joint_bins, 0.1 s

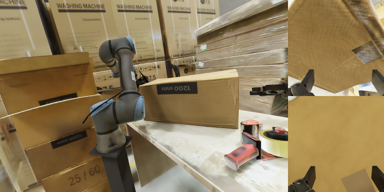R joints -58 -98 -145 -117 224 24, 323 -207 146, 20 98 0, -89 19 42, 87. L joints -67 -126 -76 -134 65 113, 494 423 179, -60 -71 -36, -62 13 77, 88. Camera -464 44 353, 90 39 -20, 36 -91 -18

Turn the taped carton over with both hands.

130 126 128 129 130 128 253 128 129 125 131 128 128 255
